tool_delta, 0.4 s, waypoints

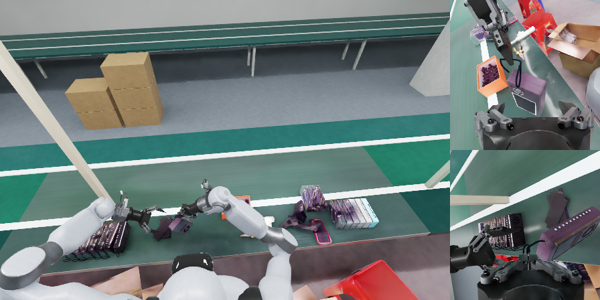R -265 998 535, -76 65 5, 64 76 -11, 2. L -334 1046 532, 76 64 9, -20 37 -90, 90. Camera 1282, -2 71 71, 100 2 0

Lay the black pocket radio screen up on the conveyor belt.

R486504497500494491498 L500497504487505513500
